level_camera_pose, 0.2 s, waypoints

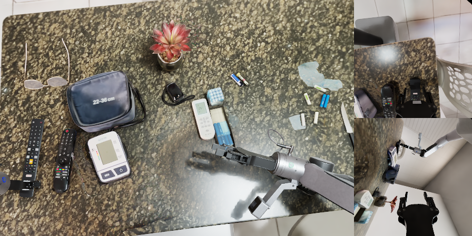R 105 800 143, -96 -13 24, 4 -93 -37, 55. L -430 950 69, 1 100 6, -100 0 3, 55. Camera 986, 0 96 27, 100 0 0
R526700286404487524504407463055 L392737267501600506400500503055

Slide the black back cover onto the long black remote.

R526700286404487524504407463056 L390730269500600506400499503056
